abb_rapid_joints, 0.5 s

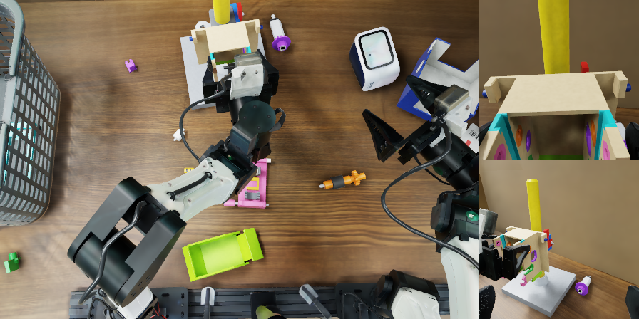R joints -18 54 32 20 -55 -1, 317 -207 311, 80 60 -3, 60 -80 -1, 95. L joints -41 105 54 47 -50 -1, 444 44 228, 99 16 -5, 16 -99 -5, 89. Camera 44 41 903, 29 0 -96, -2 -100 0
T_ROB_R: MoveAbsJ [-17.9,54.0,31.7,20.4,-54.9,-1.1], vmax, fine, tool0;
T_ROB_R: g_MoveTo 94.6;
T_ROB_L: MoveAbsJ [-40.9,105.3,53.5,46.9,-49.6,-1.5], vmax, fine, tool0;
T_ROB_L: g_MoveTo 88.6;

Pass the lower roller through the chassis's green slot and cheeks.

T_ROB_R: g_MoveTo 94.7;
T_ROB_L: MoveAbsJ [-41.5,103.7,51.9,46.7,-50.0,-3.0], vmax, fine, tool0;
T_ROB_L: g_MoveTo 89.6;
